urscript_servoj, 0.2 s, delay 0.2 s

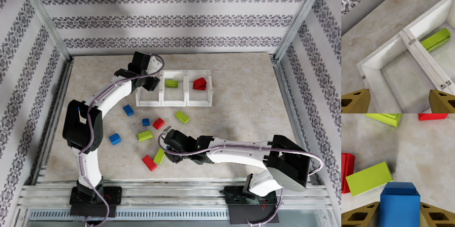R joints 65 85 47 -21 10 19, 171 -1 76, 37 38 -85, 69 -72 -2, 31. L joints -21 111 89 -27 -4 17, 483 105 153, 64 -18 -75, -54 -80 -27, 57. Camera -163 -1 960, 49 1 -87, 0 -100 -1
servoj([1.1277, 1.4899, 0.8213, -0.3721, 0.1683, 0.3335]) # right
rq_move(170) # right
servoj([-0.3712, 1.9437, 1.5598, -0.4640, -0.0780, 0.2999]) # left
rq_move(98) # left

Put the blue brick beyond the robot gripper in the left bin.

servoj([0.8955, 1.8470, 1.2245, -0.2814, 0.1351, -0.1174]) # right
rq_move(255) # right
servoj([-0.0488, 1.8430, 1.4115, -0.6722, 0.0108, 0.0812]) # left
rq_move(97) # left
